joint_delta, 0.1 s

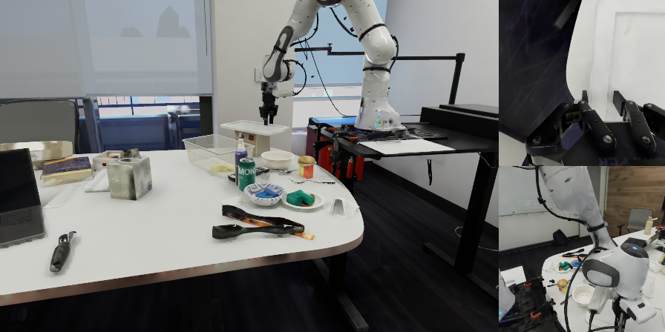R joints -26 29 -13 -131 17 158 -2, 395 -344 157, 0 1 -100, 80 60 1, 44. Camera 854 1323 476, -20 -93 -31, -98 21 0

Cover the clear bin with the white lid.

R506500497496497510504499
